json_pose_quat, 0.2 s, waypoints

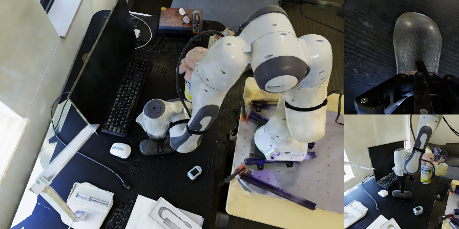R 462 130 60, 0 -1 -100, -34 94 0, 0. Camera 304 495 1161, 12 -42 -90, -97 -24 -1
{"arm": {"position": [0.462, 0.130, 0.060], "rotation": [0.003, 0.172, -0.985, 0.003], "gripper": 0.000}}

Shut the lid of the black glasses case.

{"arm": {"position": [0.464, 0.131, 0.062], "rotation": [0.001, 0.175, -0.985, 0.002]}}
